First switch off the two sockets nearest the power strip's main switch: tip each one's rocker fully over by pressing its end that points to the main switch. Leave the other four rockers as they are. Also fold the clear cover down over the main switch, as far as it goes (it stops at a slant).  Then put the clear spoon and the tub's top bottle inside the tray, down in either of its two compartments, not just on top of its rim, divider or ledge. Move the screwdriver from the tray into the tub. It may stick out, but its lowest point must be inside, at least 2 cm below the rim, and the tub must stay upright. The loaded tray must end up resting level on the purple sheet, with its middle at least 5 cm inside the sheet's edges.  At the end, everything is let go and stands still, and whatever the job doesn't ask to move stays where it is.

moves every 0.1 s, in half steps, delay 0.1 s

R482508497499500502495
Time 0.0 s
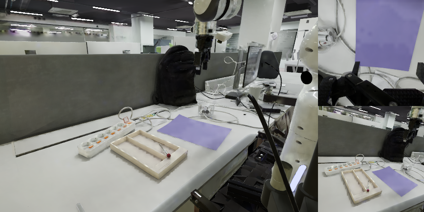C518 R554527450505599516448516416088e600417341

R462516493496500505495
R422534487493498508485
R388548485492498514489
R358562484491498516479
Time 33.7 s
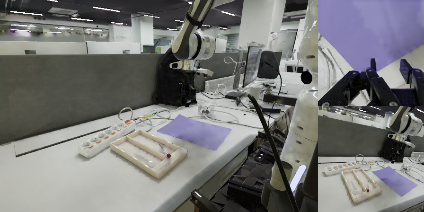C518 R538565453497600501536502407043e578426370

R608508648496444493500
R609514650496446493500
R606518652495448494500
R606520653495448494500
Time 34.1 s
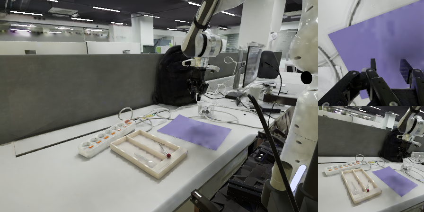C518 R555564474498600502561502421043e580431380

R604524653495450494500
R594524646495452496500
R588526638495456496500
R565522610495464496500
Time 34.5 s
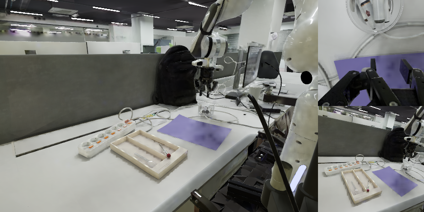C518 R572566495498600502579502438043e584439392

R547520585495472496500
R524514551495482496500
R508510528495490494500
R500506513494494494500
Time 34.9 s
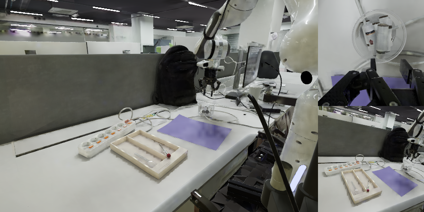C518 R579568507498600502586503449043e587447401

R499504504494496494500
R502502501495498494500
R504502499495498494500
R504502499
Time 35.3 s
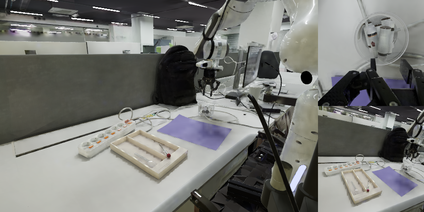C518 R579568509499600501587501451043e587449402

R502502499
hold
hold
hold
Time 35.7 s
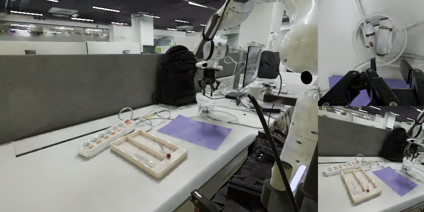C518 R579568509500600499588499452043e587450402

hold
hold
R501520502500502500500
R505540506500504500500
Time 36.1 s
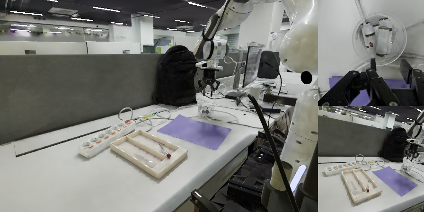C518 R579569509501600499587499451043e587450403

R507572512500506500500
R511596520502508501500
R511590524504508501500
R509578526506506502500
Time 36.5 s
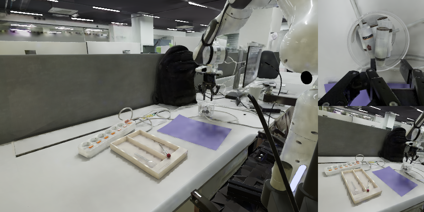C518 R580577508501600497586497448043e587454405

R503556524505504504500e515538526
R499540523505502504500e518530518
R500532521505500504500
R502530520506500502500
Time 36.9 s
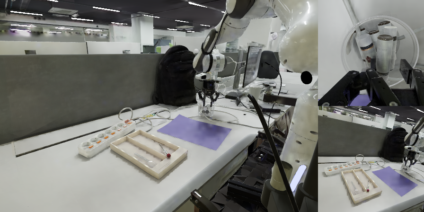C518 R581587509501600496585497447043e588460409

R502522515506500502500
R500516515506500502500
R498508512506500502500
R499506510506500502500
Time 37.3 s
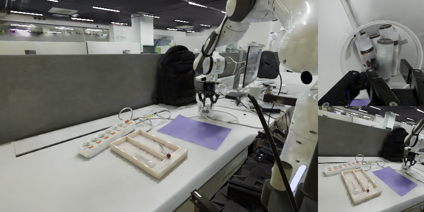C518 R582589510501600496585497447043e588463411

R500506508506500502500
R500506508506500502500
R500506506504500501460
R501504502504500501460
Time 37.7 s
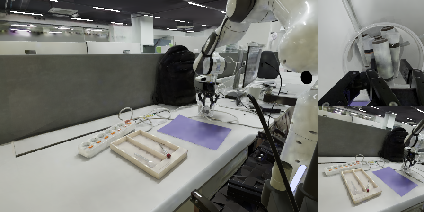C518 R581590511500600498585499447042e589463411

R500500500502500501460
R504504495500500500470
R505506491498500499477
R502506492498500499477
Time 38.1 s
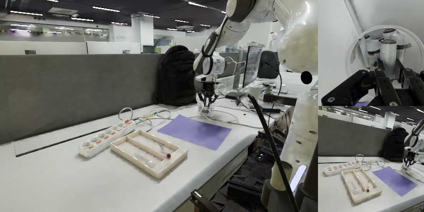C518 R581589512500600499585500447022e589463411

R502506492498500499477
R502506492
R502506492
R502504492
R502504492
R502504492
R502504492
R502504492
R500504492
R500504492
R500504492
R500504492
R500504492
R500504492
R500504492
R500504494
R500504494
R500504494
R502482494
R502460494
R500420494
R498380493
R476370476500514500490
R455372457501530498490
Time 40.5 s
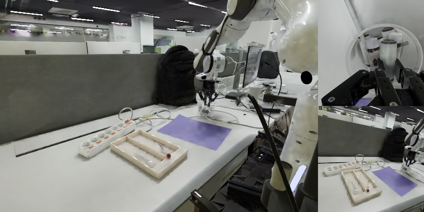C518 R581585512500600499584500446022e589460409

R414400419501550498490
R383426391499564498490
R365442373501574498490
R361446372502580499490
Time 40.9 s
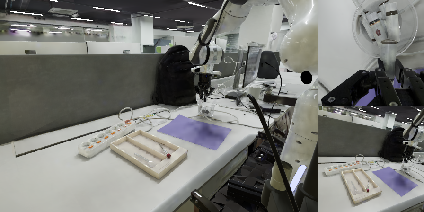C518 R569575502501600497569498427022e584450402

R365448373504580501490e454416404
R370448377506580502490e461424407
R373452380508578502490
R371456381508578502490
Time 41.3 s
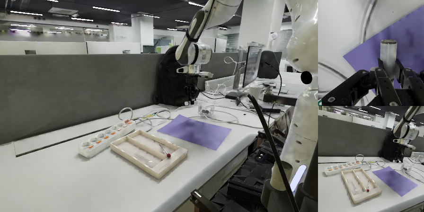C518 R547574483502600496535496406022e575442392

R368462383507574504490
R367468386507572504490
R368474391505568504490
R367478393505566504490
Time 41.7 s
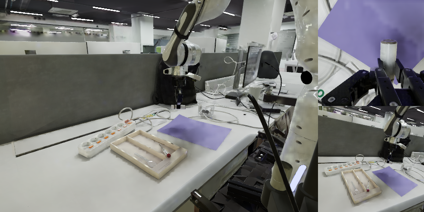C518 R526575464502600497499497400022e568437383

R366482397505564504490
R366486399507564504490
R363488400507562504490
R363492402507560504490
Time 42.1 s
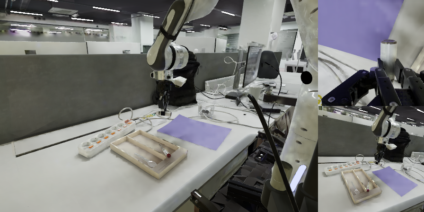C518 R506577445502600497468498405022e560437375

R369496410505556504490
R374502420505552506490
R397500446505542506490
R417496471505532504490
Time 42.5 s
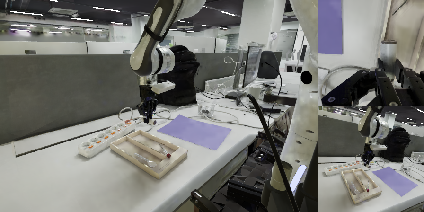C518 R489580427502600497445499417022e553437368

R441488501505520504490
R457482518505512506490
R467478526503508505490
R471478527503506505490
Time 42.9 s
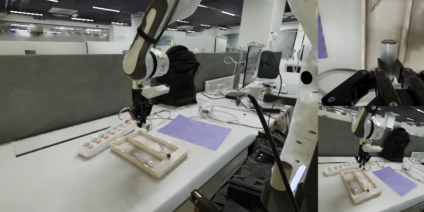C518 R484582422502600498437500422022e550439366

R470478522503506505490
R469478520503504505490
R473480515
R481488507
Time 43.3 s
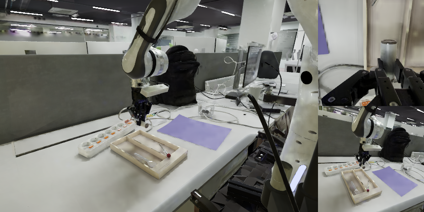C518 R482580425500600499436499423022e550439366

R491496501
hold
R505502497
R505500497
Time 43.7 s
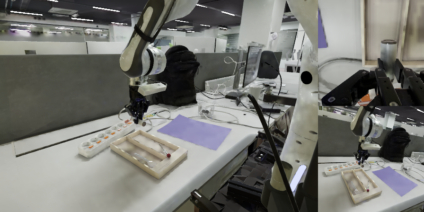C518 R480579426499600500436499423022e549439366

R504498499
hold
hold
hold
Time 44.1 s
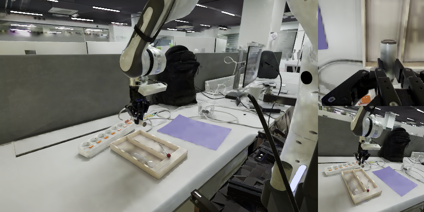C518 R480579426500600500436499424022e549440366

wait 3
R509514492
R514528488
R523554480
R528578475
R523584478
R516584482
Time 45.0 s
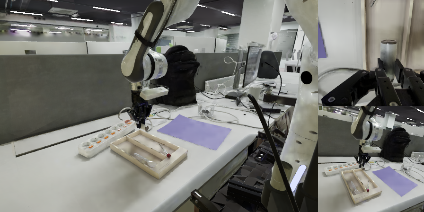C518 R483585424501600498435500424022e547441366

R507574490503496505490
R501566496503496505490
R498544501503496505490
R495526503502496507490
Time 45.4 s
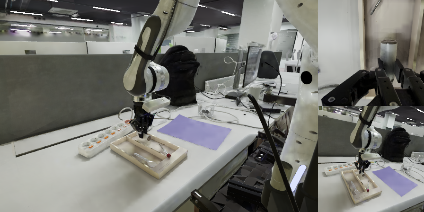C518 R486596421502600499435501424022e543446368

R490512505502496507490
R488504505500496506490
R488504505500498506490
R491504503500498506490
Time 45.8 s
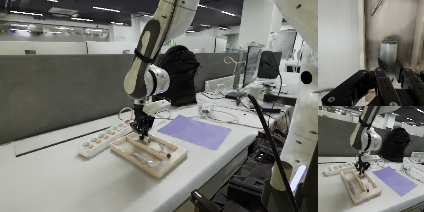C518 R486598421502600499435501424022e542447369

R494506505501498504516
R498506501501498502516
R500506500501498502516
R501504498500500500508
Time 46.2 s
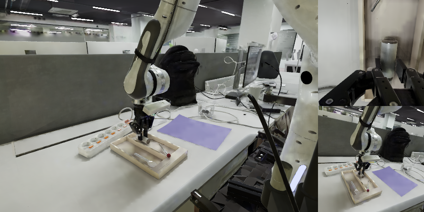C518 R484598422500600499436499423034e543448370

hold
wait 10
R502478499
R502460499
R506424494
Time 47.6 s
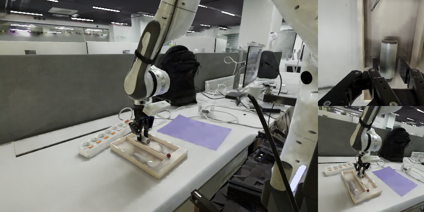C518 R484598422500600499436499423038e543447370

R515392486500502500500
R538386464506524502491
R565394438509544505491
R596418404513560506487
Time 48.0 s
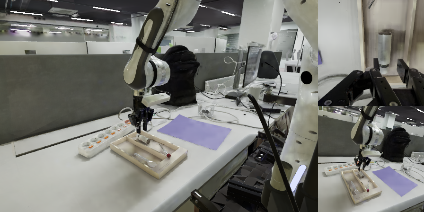C518 R484587422498600500431499428031e547441366

R615436384516568509493
R622458380518566510495
R620470380515560511500
R597478402512546510500
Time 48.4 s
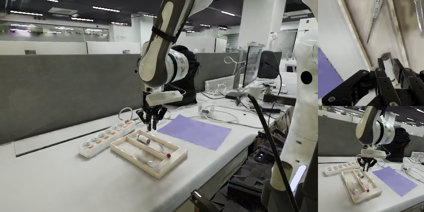C518 R498580409497600509411502455021e556430354

R572482422507532511500
R540484451503518509500
R520484475502510507500
R507484490500504506500
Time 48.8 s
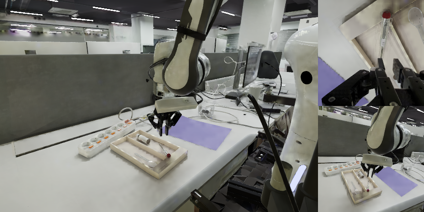C518 R508580399497599514405502470021e562426347

R499484496
R497486495
R499486496
R500488494
